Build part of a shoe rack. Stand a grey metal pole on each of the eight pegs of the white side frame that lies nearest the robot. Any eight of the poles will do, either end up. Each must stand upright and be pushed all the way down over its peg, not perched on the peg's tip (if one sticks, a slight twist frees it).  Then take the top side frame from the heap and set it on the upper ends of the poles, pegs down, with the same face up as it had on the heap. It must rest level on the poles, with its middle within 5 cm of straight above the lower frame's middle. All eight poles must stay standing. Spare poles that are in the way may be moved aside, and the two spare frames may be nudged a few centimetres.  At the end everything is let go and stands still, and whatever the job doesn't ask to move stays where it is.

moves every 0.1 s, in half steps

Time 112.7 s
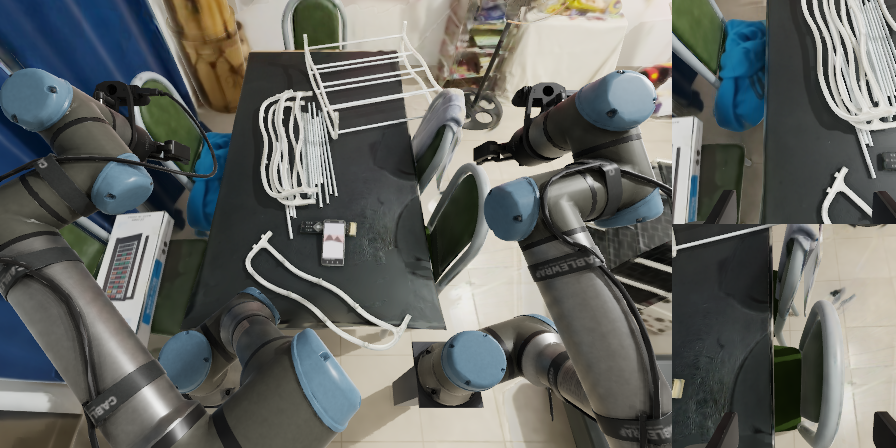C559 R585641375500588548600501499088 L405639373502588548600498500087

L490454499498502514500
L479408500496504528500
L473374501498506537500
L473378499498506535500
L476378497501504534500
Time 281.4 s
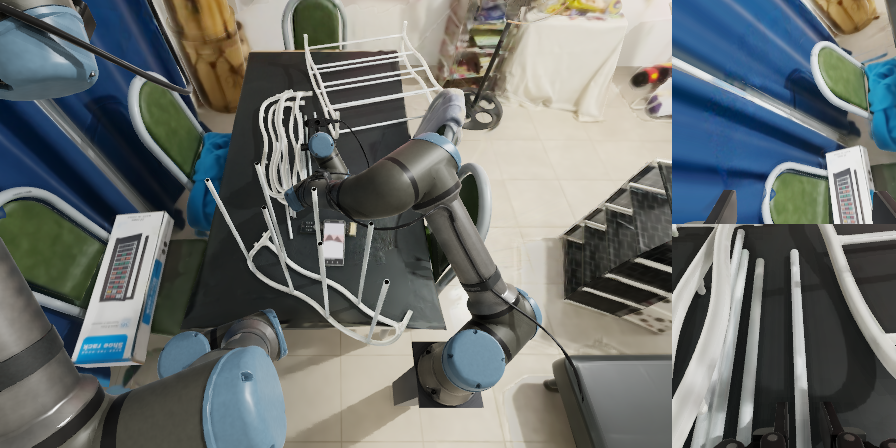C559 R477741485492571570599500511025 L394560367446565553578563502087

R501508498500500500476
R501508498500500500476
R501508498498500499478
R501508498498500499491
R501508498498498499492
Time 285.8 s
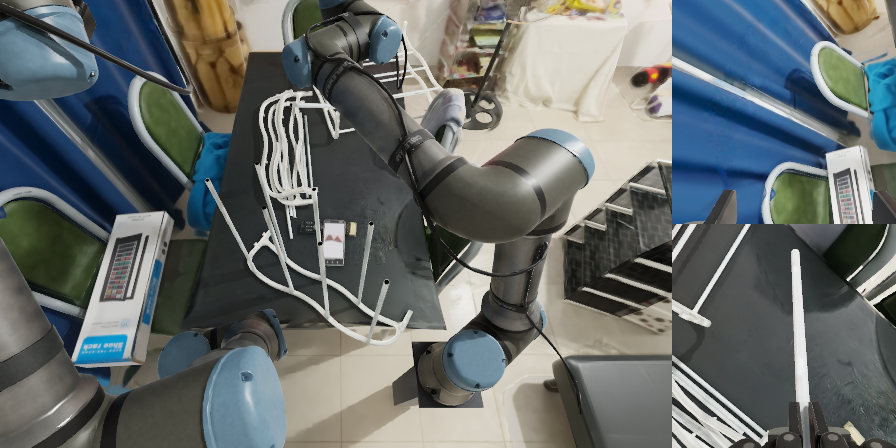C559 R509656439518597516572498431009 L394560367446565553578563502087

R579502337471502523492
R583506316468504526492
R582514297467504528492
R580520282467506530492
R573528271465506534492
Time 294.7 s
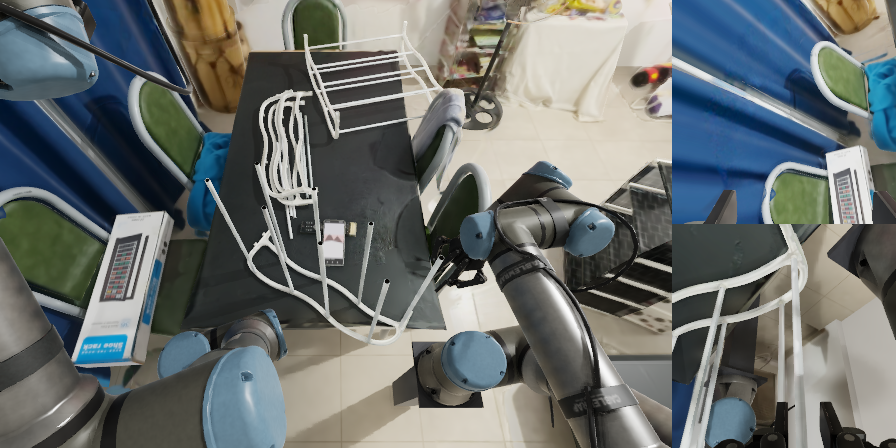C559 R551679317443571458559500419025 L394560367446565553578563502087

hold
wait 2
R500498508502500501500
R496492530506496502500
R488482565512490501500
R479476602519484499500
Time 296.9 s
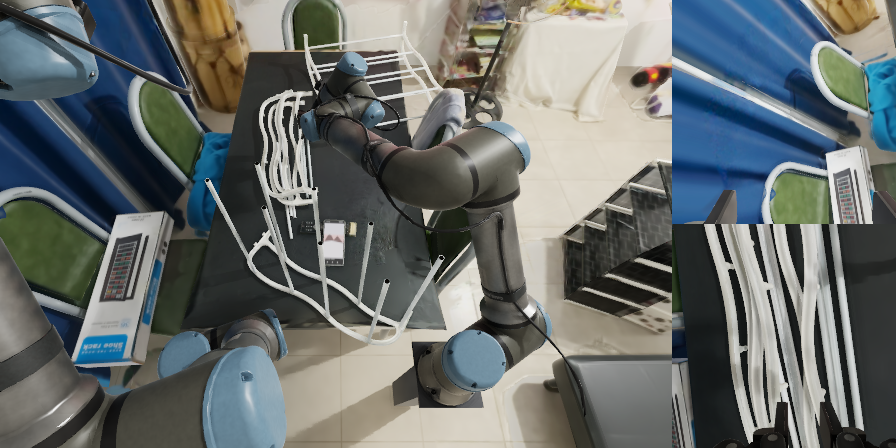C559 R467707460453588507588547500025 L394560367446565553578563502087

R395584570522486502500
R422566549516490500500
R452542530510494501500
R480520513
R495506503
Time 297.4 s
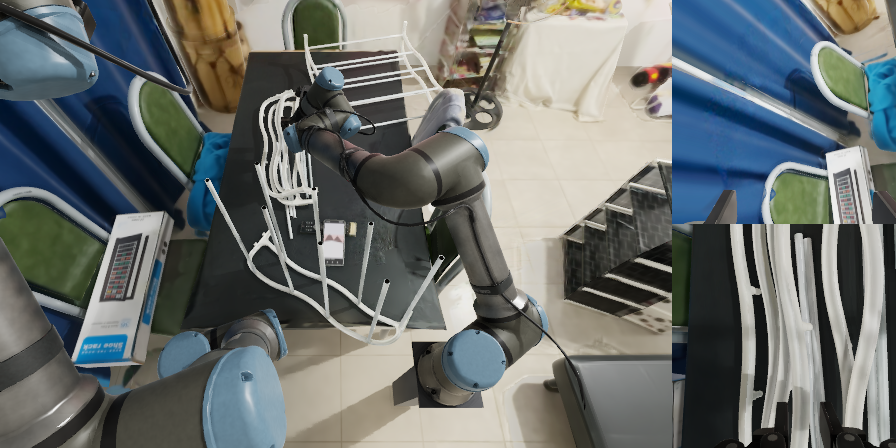C559 R453718469452587513588547510025 L394560367446565553578563502087

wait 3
R502502501500498500500
R504502499
R502502499
hold
hold
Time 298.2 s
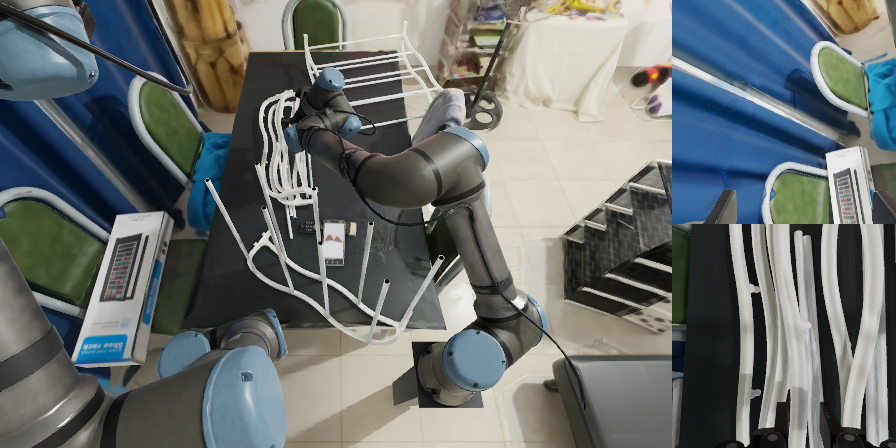C559 R454719469452587513588547510025 L394560367446565553578563502087

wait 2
R495508503
R489518503502500501500
R484528504
R483532501
R487530501
R487526503
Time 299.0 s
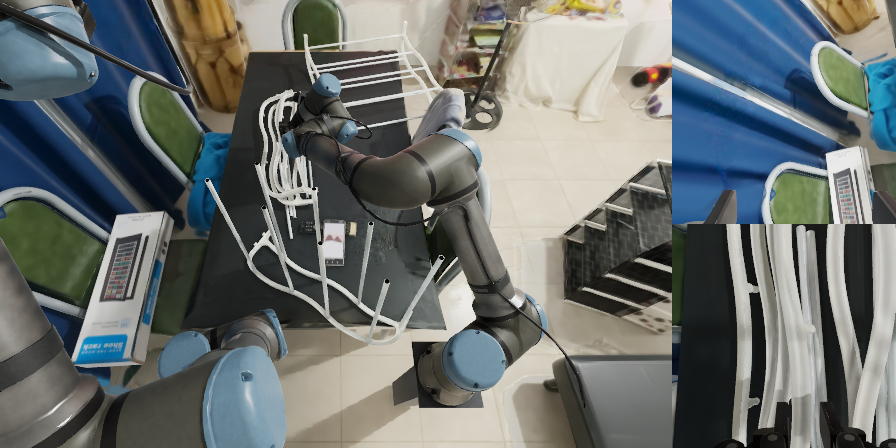C559 R451724469452587514588547511025 L394560367446565553578563502087

R486528504
R484532506
R482532503
R484528504
R491516502
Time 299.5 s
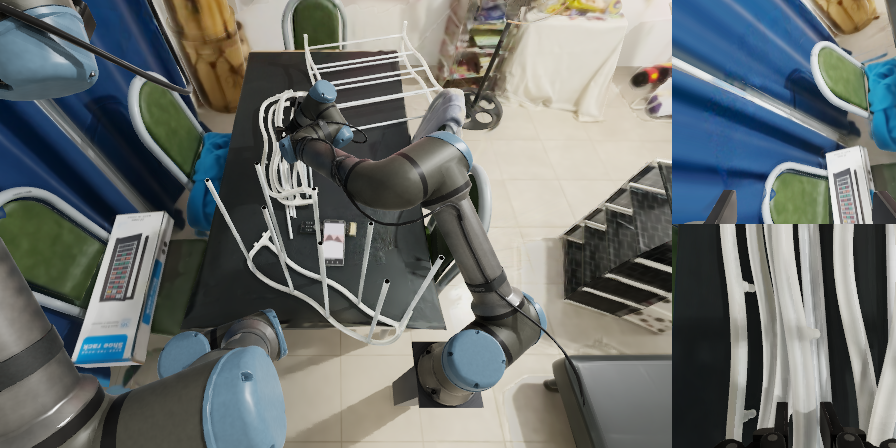C559 R447730470452587514588547511025 L394560367446565553578563502087

R498508501
hold
hold
R500502500500500500476
R500502500500500500476
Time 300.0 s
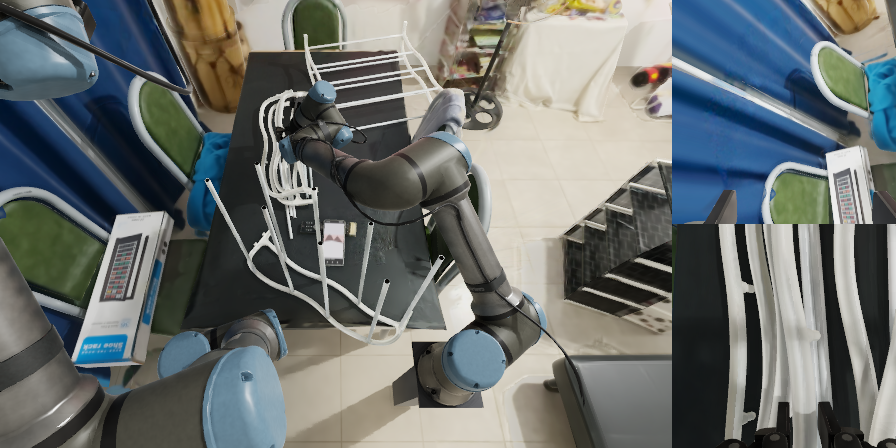C559 R447730470452587514588547511019 L394560367446565553578563502087

R501502498500500500478
R501504498500500500486
R501504498500500500486
R500502500500500500486
hold
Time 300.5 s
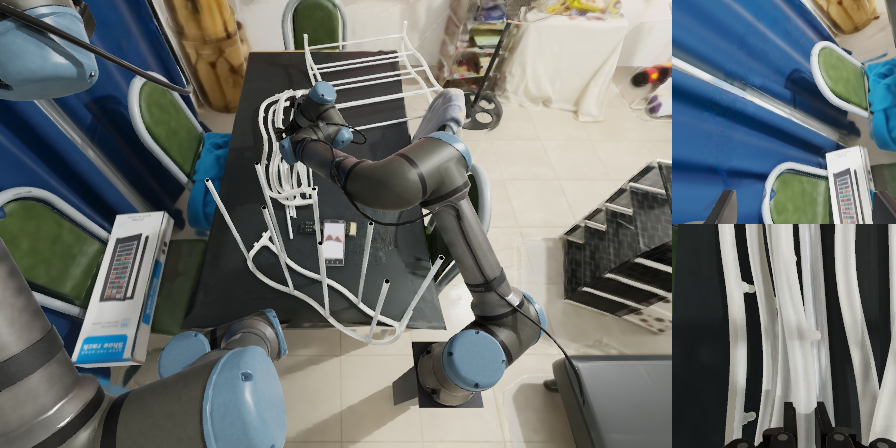C559 R447730470452586514587547511015 L394560367446565553578563502087

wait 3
R500472500
R500442500
R508400500498498506490
R516378502498496514490
R532376503496494528490
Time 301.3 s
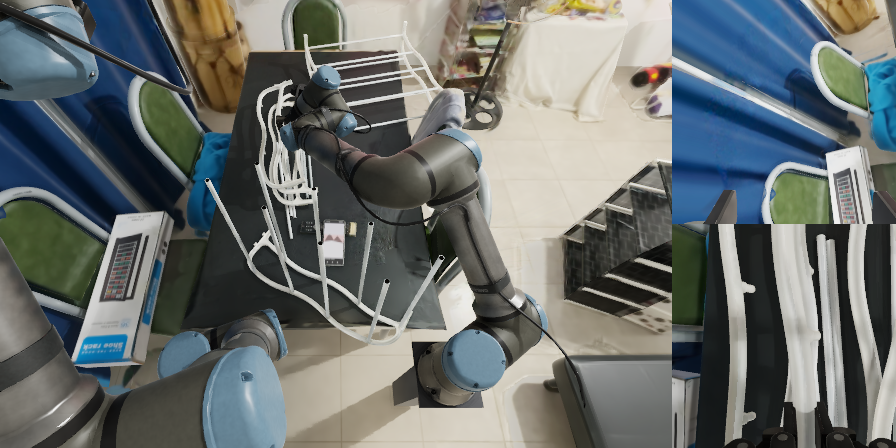C559 R448717470449585512586550511015 L394560367446565553578563502087

R540384505494492538490
R549386497492490542490
R549382489492488537490
R542378468495488524490
R534380453498490514490
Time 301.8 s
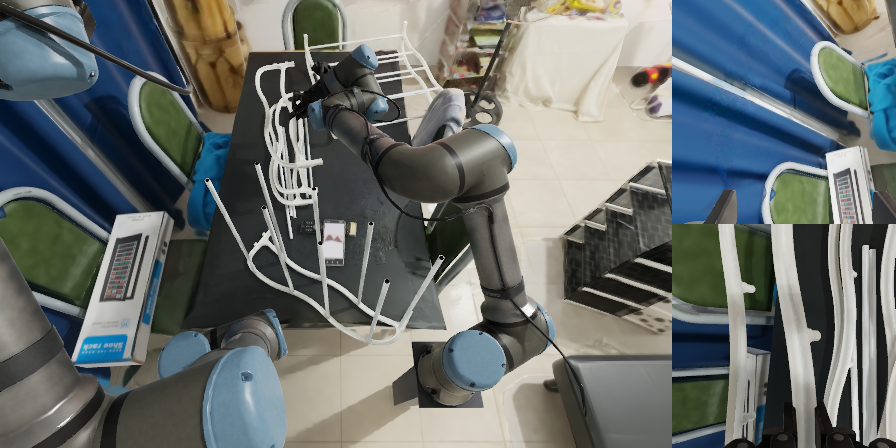C559 R459690467427569502568572514015 L394560367446565553578563502087

R529386435501490504490
R533394428501488502490
R534404418502486501490
R535406412502486501490
R536412408500486500490
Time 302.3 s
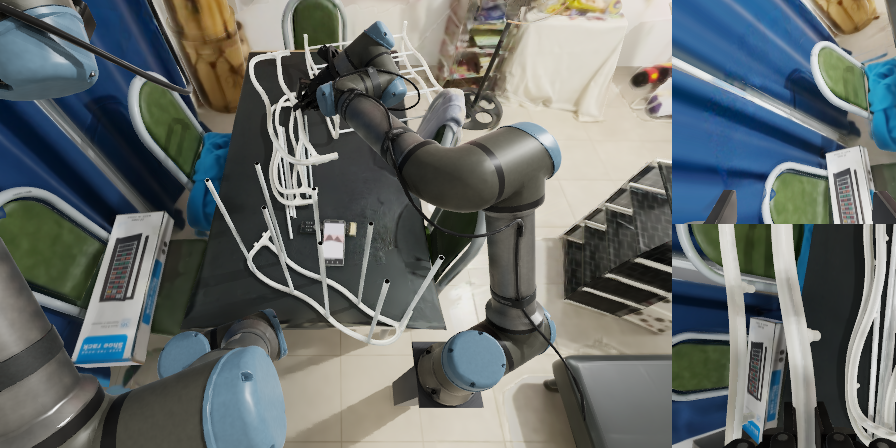C559 R466668449427568495566573520015 L394560367446565553578563502087

R536414408500486500490
R537416405499484502490
R538416403501484502490
R538416403501484502490
R539418407502486501490
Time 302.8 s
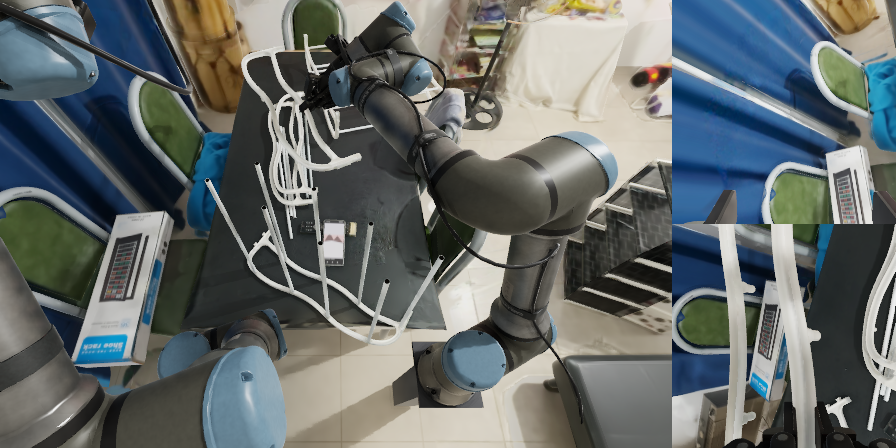C559 R474651428427567486562573528015 L394560367446565553578563502087

R537418406502486501490
R535418406502486501490
R535416404500486500490
R538416403500484500490
R538416403500484500490
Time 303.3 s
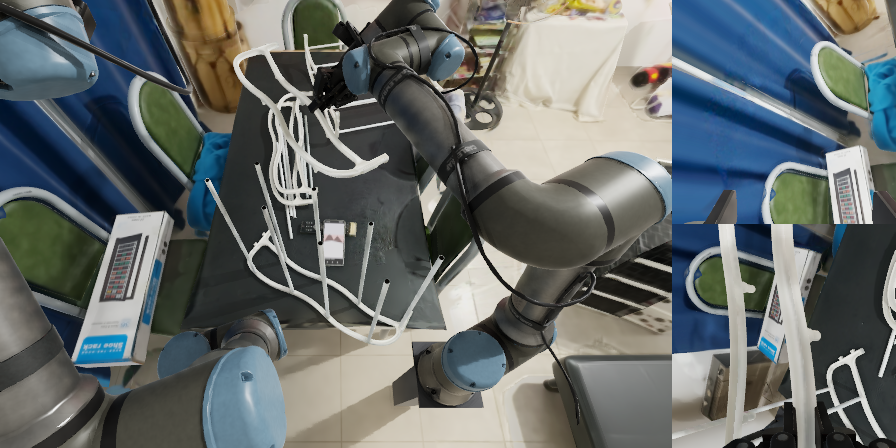C559 R482635409430568478560573533015 L394560367446565553578563502087

R535416404501484502490
R535418406501486502490
R535418406501486502490
R523446440502490501490
R510472474
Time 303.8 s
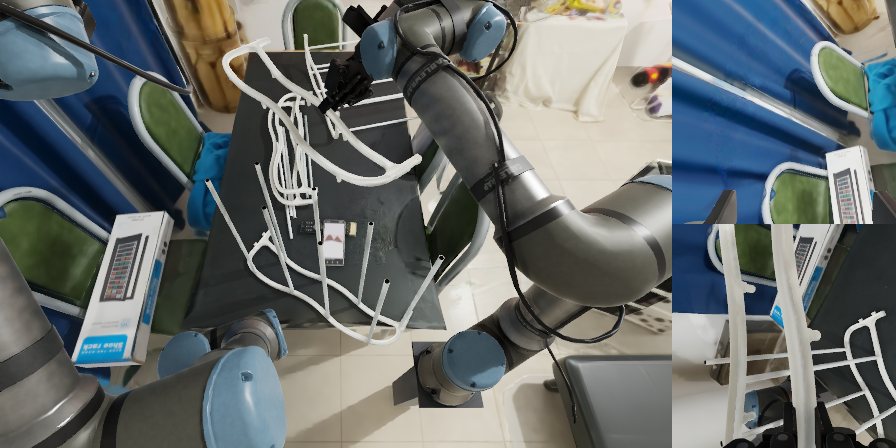C559 R490618388432567471555573540015 L394560367446565553578563502087

R500496500
hold
hold
R502494465500494500490
R508488382500480500490
R528488282498464499490
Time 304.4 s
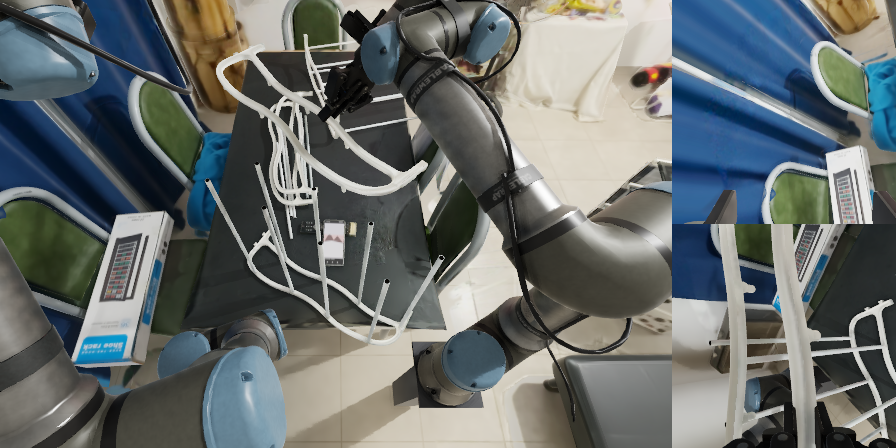C559 R490617382434568468554573543015 L394560367446565553578563502087

R551494225498452501490
R567506240498454501490
R555510318499466502490
R530506415499484502490
R508502479
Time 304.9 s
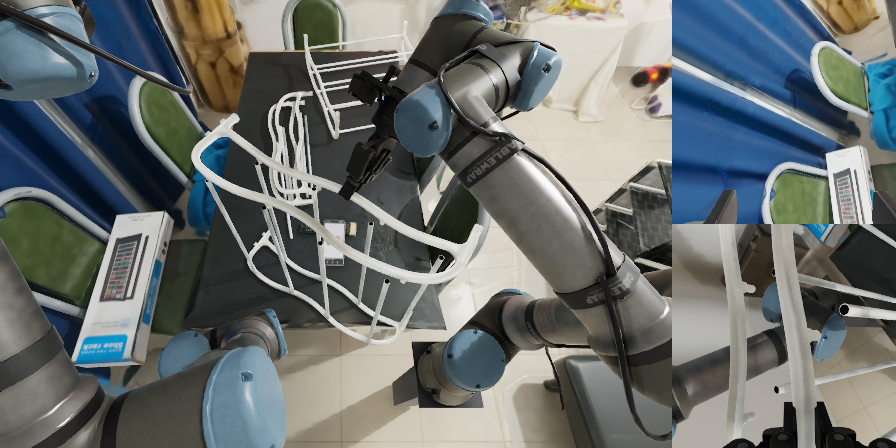C559 R501618334445566449538574555015 L394560367446565553578563502087

hold
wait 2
R502502501
R501504502
R499504502
R499504504502500501490
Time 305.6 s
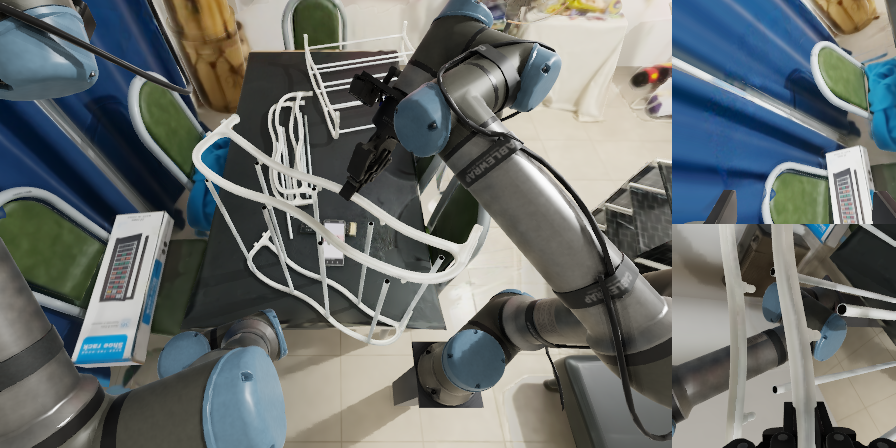C559 R501618334445566449538574555015 L394560367446565553578563502087

R499504504
R499506504
R499504502
R499504504502500499490
R501504504
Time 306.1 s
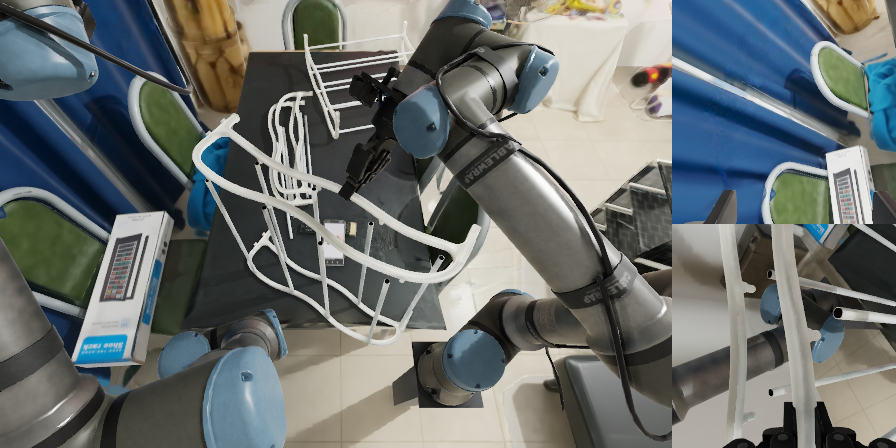C559 R501619335445567450538573556015 L394560367446565553578563502087

R501506504
R499506502
R499506502
R500506500
R500506500
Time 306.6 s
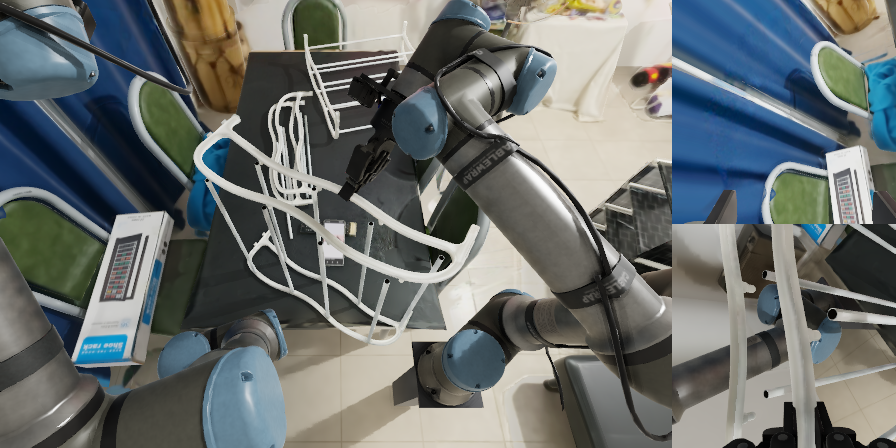C559 R501620336446567450538573556015 L394560367446565553578563502087

R500506500
R500504500
R500504500
R500506500
R501506498
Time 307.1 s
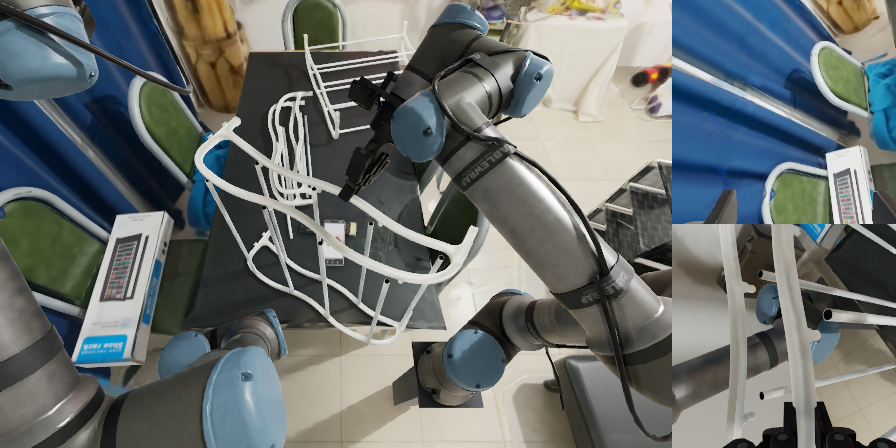C559 R501622336446567450538573556015 L394560367446565553578563502087

R501506498
R501504498
R500504500
R500504500
R500506500
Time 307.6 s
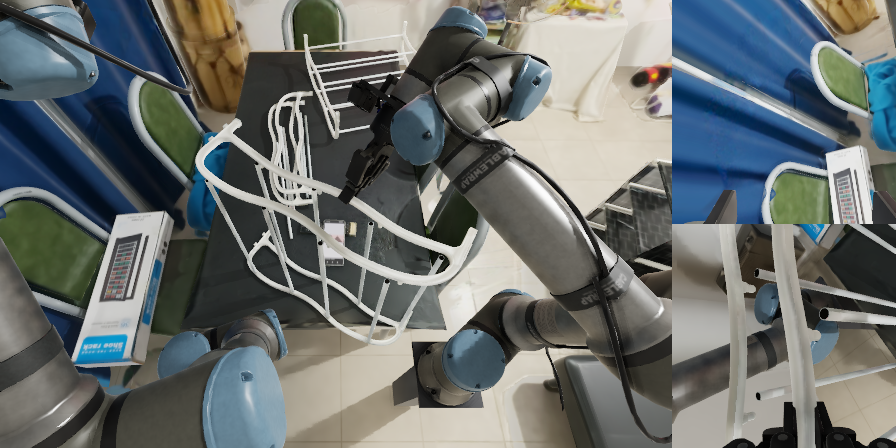C559 R501623336446567450538573556015 L394560367446565553578563502087

R500506500
R500506500
R500504500
R502504499
R502504499
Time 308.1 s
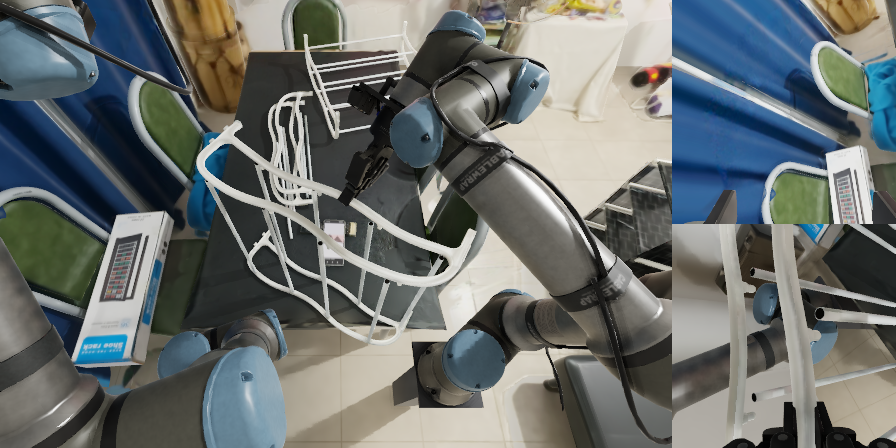C559 R501624336446567450538573556015 L394560367446565553578563502087

R501506498
R500506500
R500506500
R500504500
R500504500
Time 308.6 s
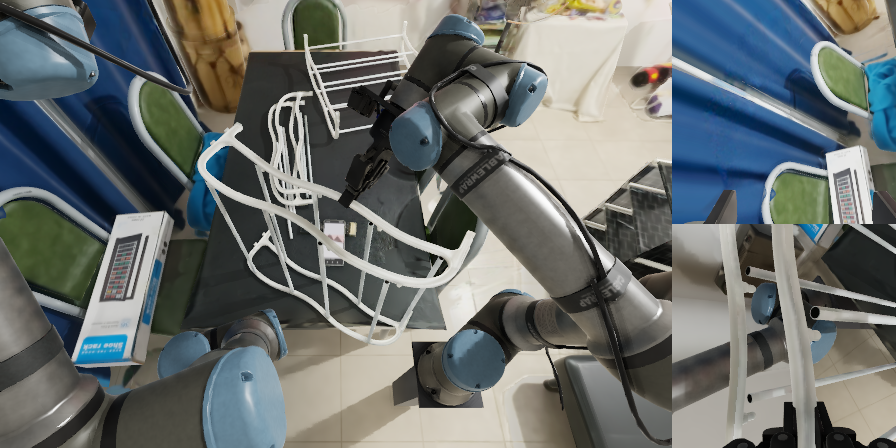C559 R501625336446567450538573556015 L394560367446565553578563502087

R500504500
R500506500
R500506500
R502506499
R502504499
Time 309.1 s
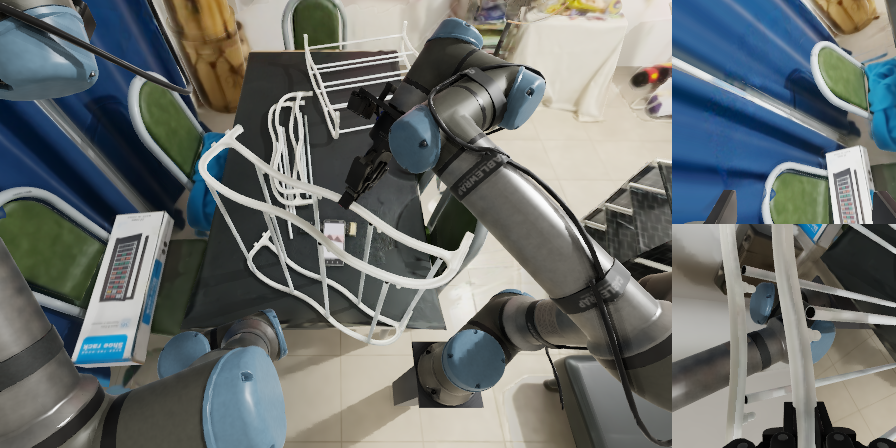C559 R501627336446567450538573556015 L394560367446565553578563502087

R500504500
R500504500
R500506500
R500506500
R500506500
